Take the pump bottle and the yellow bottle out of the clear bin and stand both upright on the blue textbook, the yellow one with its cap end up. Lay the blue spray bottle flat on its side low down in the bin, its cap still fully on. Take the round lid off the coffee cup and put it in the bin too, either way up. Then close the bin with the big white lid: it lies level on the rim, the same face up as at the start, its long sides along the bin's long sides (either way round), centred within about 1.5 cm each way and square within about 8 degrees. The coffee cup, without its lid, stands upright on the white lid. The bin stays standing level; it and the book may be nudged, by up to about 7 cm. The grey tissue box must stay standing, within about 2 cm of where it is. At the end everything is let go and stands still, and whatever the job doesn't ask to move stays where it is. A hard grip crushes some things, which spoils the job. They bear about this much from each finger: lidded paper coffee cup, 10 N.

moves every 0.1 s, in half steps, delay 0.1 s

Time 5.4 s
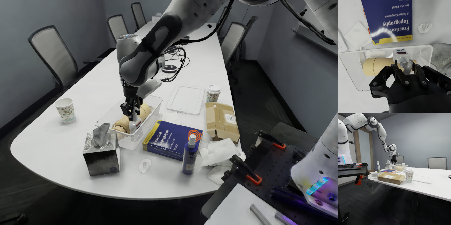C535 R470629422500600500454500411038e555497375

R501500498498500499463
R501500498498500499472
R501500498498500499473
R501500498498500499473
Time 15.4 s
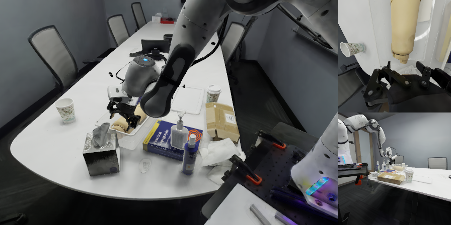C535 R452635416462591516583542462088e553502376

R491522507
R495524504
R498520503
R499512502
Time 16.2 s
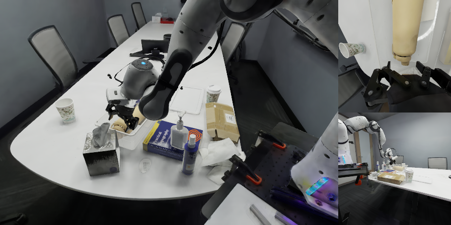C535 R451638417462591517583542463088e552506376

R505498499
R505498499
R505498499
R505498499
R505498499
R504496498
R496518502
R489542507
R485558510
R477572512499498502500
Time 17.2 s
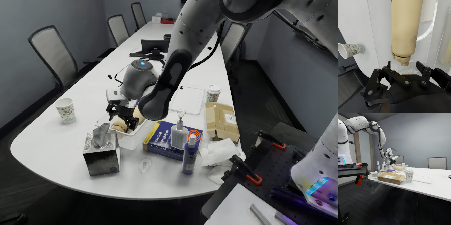C535 R452640417463591517583541462088e551508377

R474576513
R474576513
R475556511
R479536508
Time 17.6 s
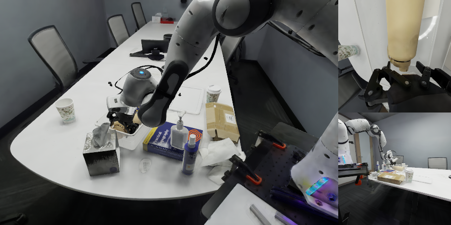C535 R450650418464592517583540462088e550515378

R482518508
R483508506
R486506504501496503460
R487508502501496503460
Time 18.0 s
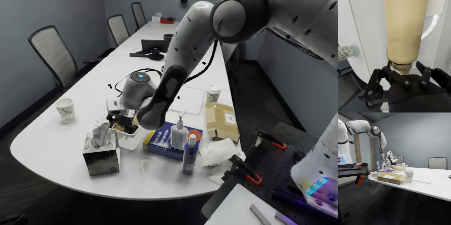C535 R449651418463591517583541462087e549518378

R491510499501496503460
R494508499499498502460
R495506497499498502460
R497504498499498502460
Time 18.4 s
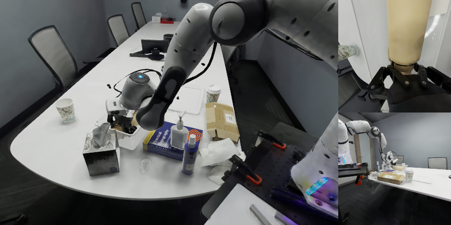C535 R448651419462591517583541463065e549519378

R499504497499500502460
R499504497499500502460
R501504498
R501504498
R501504498
R501504498
R501504498
R501504498
R501504498
R501504498
R501504498
R501504498
R501504498
R501504498
R501504498
R501504498
R501504498
R501504498
R501504498
R503482499494500490490
R506458501491500481490
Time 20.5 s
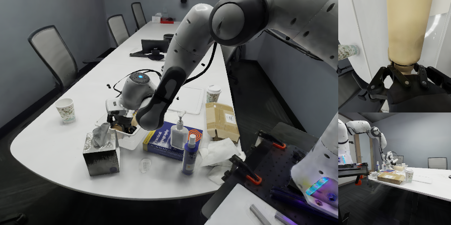C535 R448652419462591517583541463065e550519379

R510436503487500471490
R513412505485502466490
R516390509484502463490
R517378510484502463490
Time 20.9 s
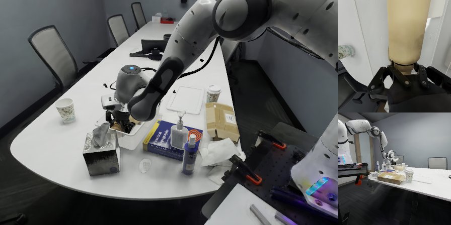C535 R449648419473596511588529461065e551518381

R522370510484500463490
R524368510484500463490
R530370513486500469490
R530372515490500473490
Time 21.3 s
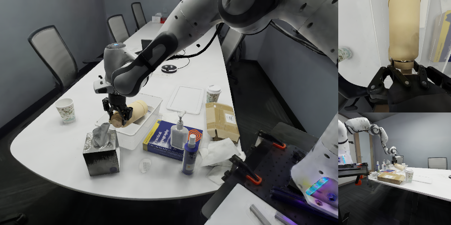C535 R451632422493600502591508460065e553512381

R536376518494500483490
R541378522495502488490
R543378521497502494490
R548374521497502494490
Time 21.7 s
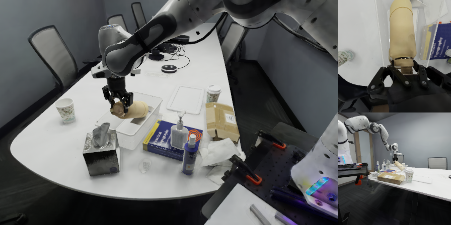C535 R454620428498600500592502460065e555507382

R549368512499500495490
R548364505499500495490
R542348492
R537336484499500495490
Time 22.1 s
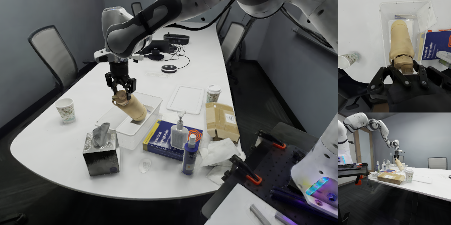C535 R457606433498600500592502460065e559500382

R534326478
R532320477
R533326480
R531334483
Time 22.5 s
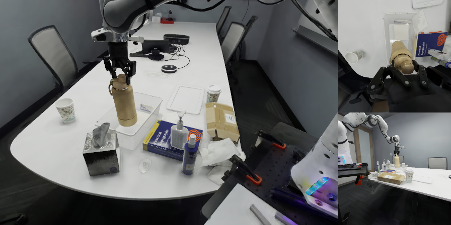C535 R458587433499600500592501460065e562492380

R528376484
R523414484
R519446483
R517462482
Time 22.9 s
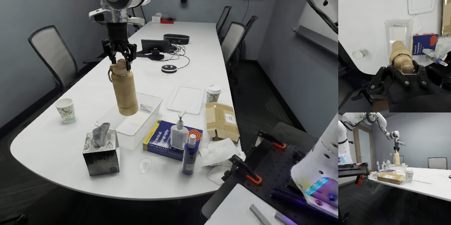C535 R459576433499600501592501460065e564487378

R516464484
R515464483
R515464486
R513468489
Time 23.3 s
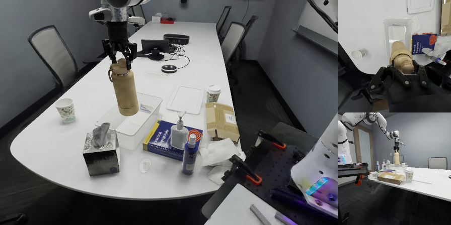C535 R460574432500600499592500460065e565486377

R511478493
R507492495
R505504499
R503510502
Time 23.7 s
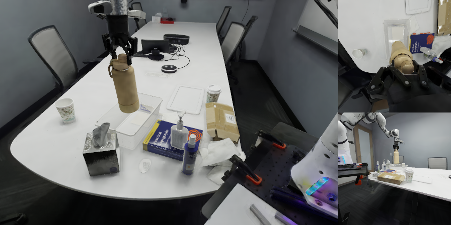C535 R461570430500600499592499460065e566483376

R501510503
R499506506
R494502506
R493498505
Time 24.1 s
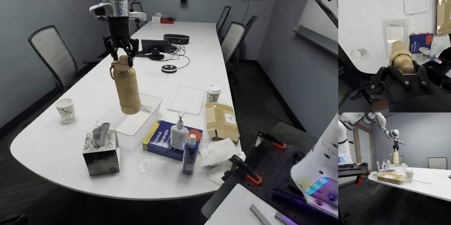C535 R462571430501600499592498460065e566483376

R491498504
R491498504
R492498502
R495500501
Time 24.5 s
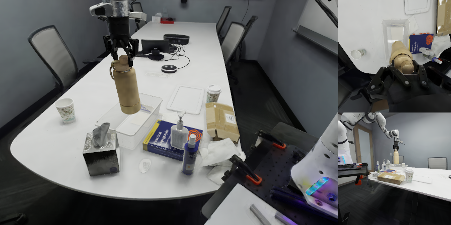C535 R462571431501600500592499460065e566483376

R495500501
hold
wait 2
R534494509497508501490
R573488517496516502490
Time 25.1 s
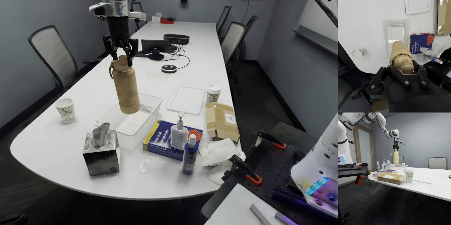C535 R462571431500600500592499460065e567483376

R614482527496522502490
R646476528496526502490
R664474522497526501490
R669474513497526501490
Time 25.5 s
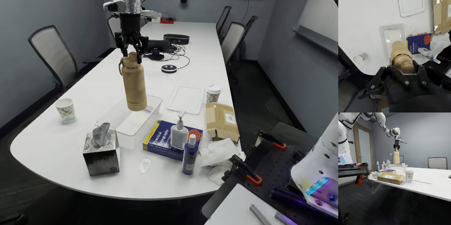C535 R476568438497600497586501449065e575475376

R669494497497526501490
R665512483497526501490
R658540463497526501490
R651558447497524501490
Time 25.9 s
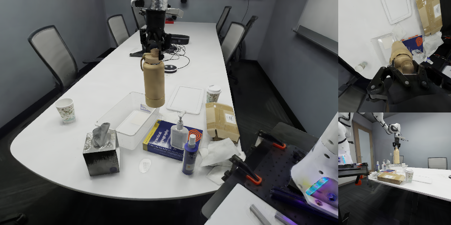C535 R497568441496600495578500437065e587465371

R645566423497524501490
R642566404496526502490
R640560392498526503490
R639554389499528502490
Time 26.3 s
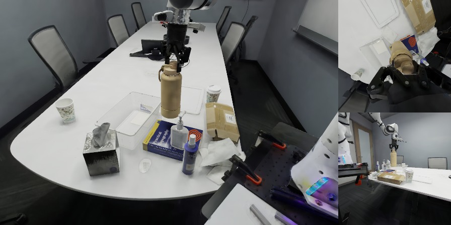C535 R515579432493599492568499427065e595459363

R622548402500522500490
R604542417503518499490
R571538442503512499490
R546534462503506499490
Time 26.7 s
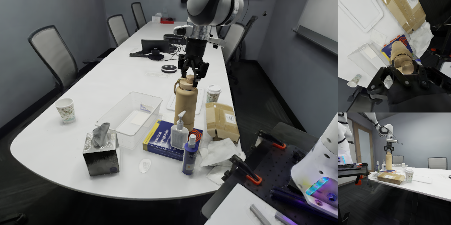C535 R530588420492599492560499420065e600454355

R525534477
R513536486
R505532491
R502532492
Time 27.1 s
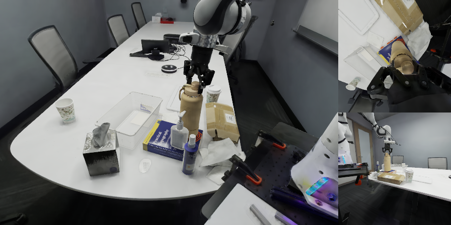C535 R533591418491599493559499419065e600454354

R501528494
R500526496
R500518496
R500516496
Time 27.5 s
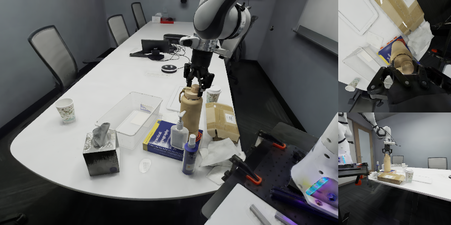C535 R533594418491599493558500419065e600455356

R500516496
R500516496
R500516496
R500516496
R500516496
R500516496
R502516497
R504516498
R504514498
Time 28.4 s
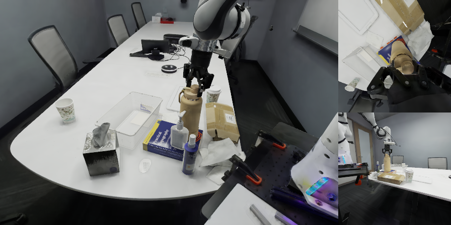C535 R533594418491599493559500419065e600455355

R504514498
R504514498
R504514498500498500524
R504514498500498500524
R504514498500498500524
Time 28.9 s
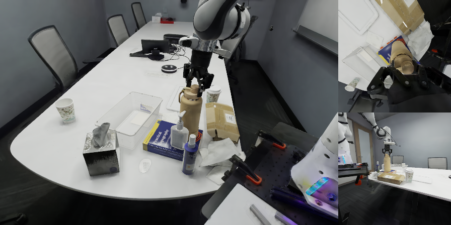C535 R532594418491599494558500419071e600455356

R505512496498498499517
R504504498499498497509
R503498499
R500492500
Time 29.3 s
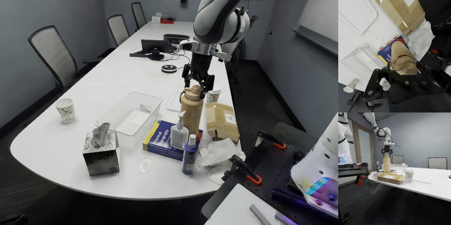C535 R533597418492599493559500419088e599455357

R500492500
R500492500
R500492500
R502492501
R502492501
R504456500
R508420502
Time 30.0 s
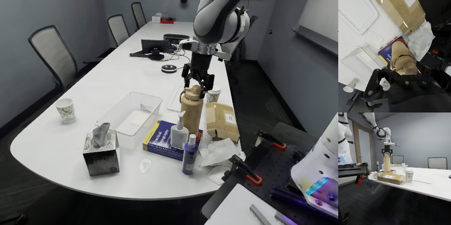C535 R533596418492599494559500419088e600455355

R493418489506502490500
R473428475512502479500
R452480456519502467500
R434526443522502462500
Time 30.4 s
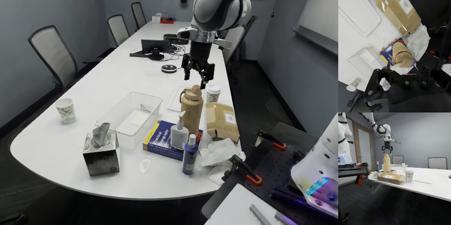C535 R531585417500600500559500419088e600453351

R424562439524502459500
R418582443523504460500
R416592446522504459500
R414594450523506458500
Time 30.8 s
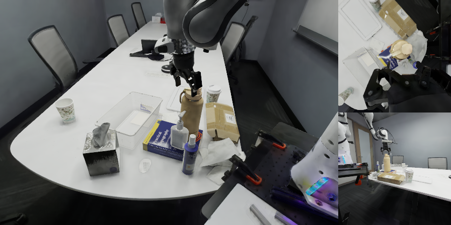C535 R522591408521596516559501419088e592457354

R419588441523506458500
R422582431524506456500
R437580421525504454500
R449578417525504454500
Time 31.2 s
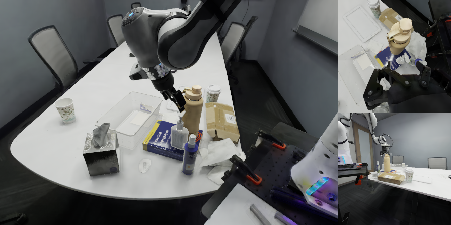C535 R513599399538588527557500418088e578465360

R466586415527504453500
R480592416527504453500
R488598417528504452500
R492600414528504452500
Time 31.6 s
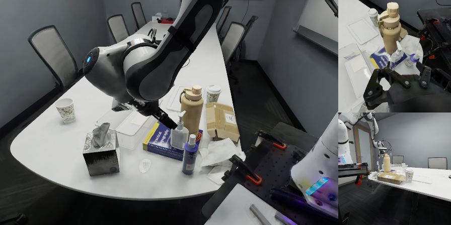C535 R509608384558571539555500417088e558480358

R492600414529504450500
R493600413529504450500
R504604419529504450500
R515608423529504450500
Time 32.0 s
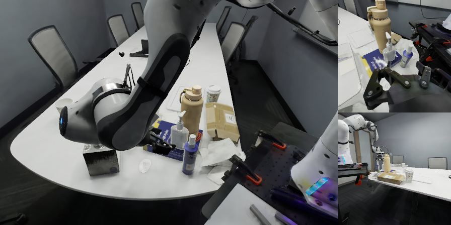C535 R509619371572550547555500416088e543499351

R542602455523504460500
R565592485515506470500
R556564500508506482500
R536534505504506489500
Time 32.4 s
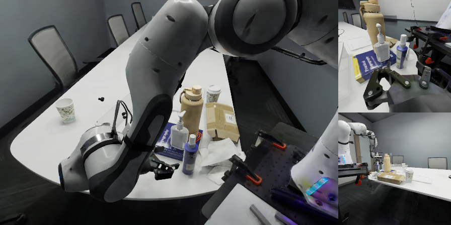C535 R514630366578535552555501417088e536516344

R518514501501506494500
R509506493499504495500
R511506490499504495500
R516508489500502493500
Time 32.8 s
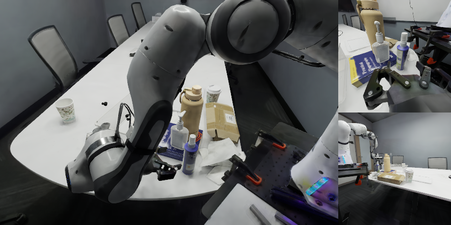C535 R515632368579533551554501416088e535519345

R516510489497502494500
R512510491
R506508494
R502504497
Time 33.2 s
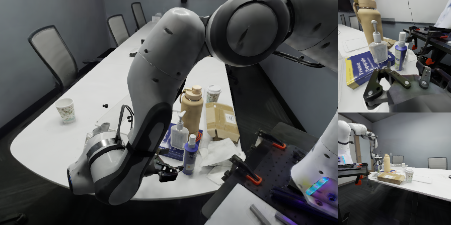C535 R517633367581531550553500415088e535520344

hold
R496498500
R496498502
hold
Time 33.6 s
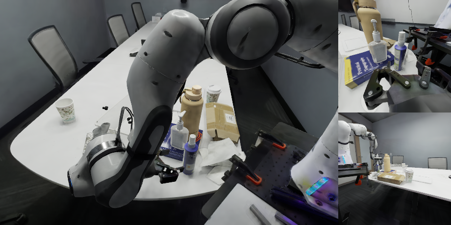C535 R517633367581531550553499415088e535520343

hold
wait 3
R519508511
R537516524
R551524535
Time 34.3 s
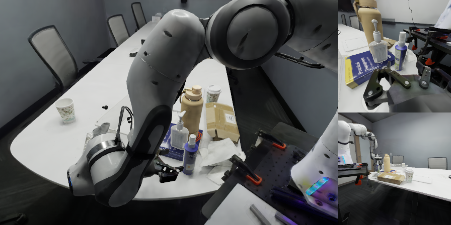C535 R517633367581531550553499415088e535520344

R560530540
R560528540
R557522538
R550516536503496506500
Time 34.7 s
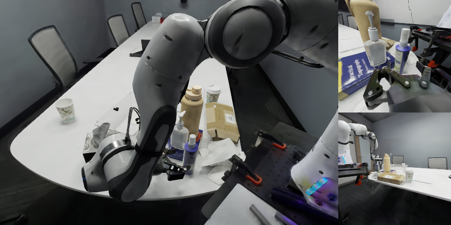C535 R526638373583529548551496414088e536520347

R549512535503494506500
R533504526503494506500
R522500518502494508500
R510496511502494508460
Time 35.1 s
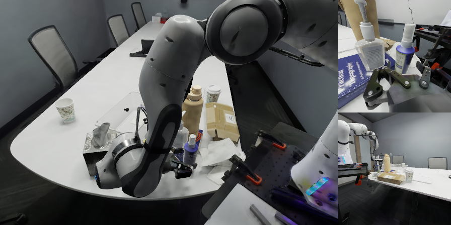C535 R531640376583528548551496414088e536519349

R504494509502494508460
R502494508502494508460
R502496508502494508460
R506498506501496505460
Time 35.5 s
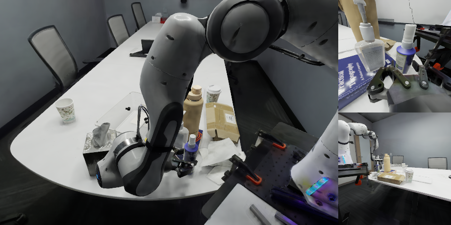C535 R531640376582529549552498414062e537518349

R508498502500498504460
R506498501501498503460
R503500499500500500460
R501500498500500500460
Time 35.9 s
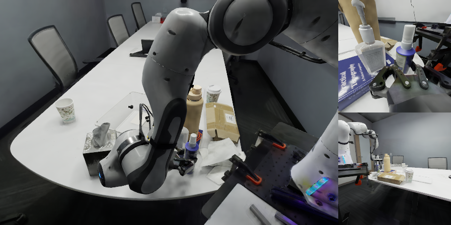C535 R532640377580531550553500415050e537516350

hold
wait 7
R497462498502504501490
R495426497502506504490
R486388496509516512490
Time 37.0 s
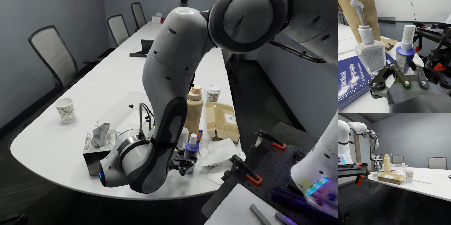C535 R531638377580532550553500415050e538512351

R484358495514524520490
R482352492517534526490
R483356490519538532490
R486368487519540532490
